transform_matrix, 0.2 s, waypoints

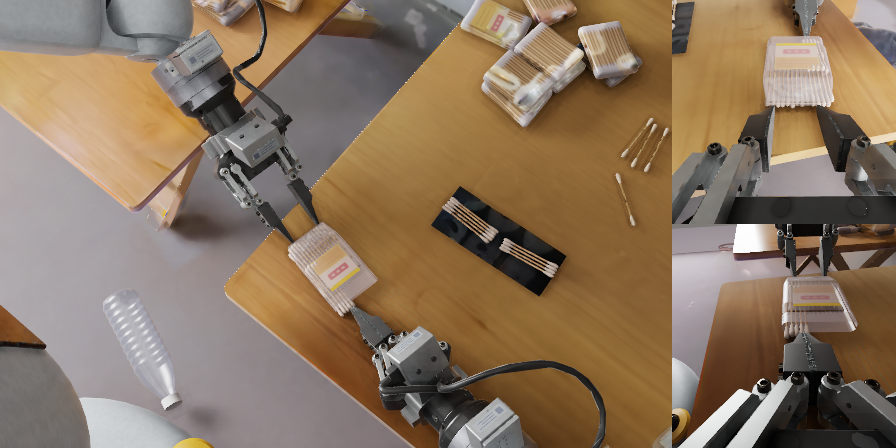R 367 -90 7, 20 93 -29, 98 -21 0, 2. L 408 26 8, -17 -86 -49, -98 19 0, 36. Camera 126 -257 974, 30 24 -92, 63 -77 0
right matrix: 0.062 0.978 0.198 0.367 0.288 -0.208 0.935 -0.090 0.956 -0.001 -0.295 0.007; gripper: 0.002
left matrix: -0.093 -0.982 -0.167 0.408 -0.477 0.191 -0.858 0.026 0.874 0.000 -0.486 0.008; gripper: 0.036

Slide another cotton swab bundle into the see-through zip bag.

right matrix: 0.060 0.979 0.196 0.368 0.288 -0.205 0.935 -0.081 0.956 0.001 -0.294 0.007; gripper: 0.001
left matrix: -0.092 -0.982 -0.168 0.408 -0.477 0.191 -0.858 0.027 0.874 0.001 -0.486 0.008
